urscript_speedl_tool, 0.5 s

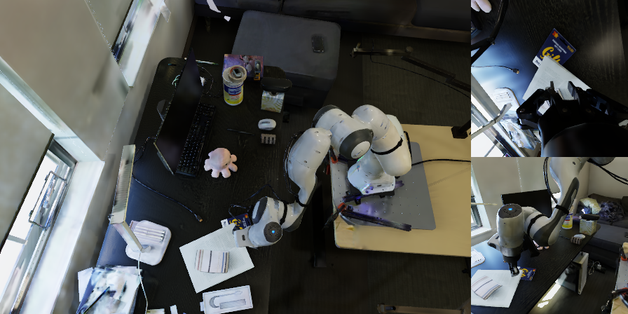R 0 1421 290, -34 93 13, 78 35 -51, 41. Camera 1514, -1 90 44, 100 1 0

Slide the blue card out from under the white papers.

speedl(in_tool([0.052, -0.028, 0.022, -0.19, -0.02, 0.53]), a=5)
rq_move(112)
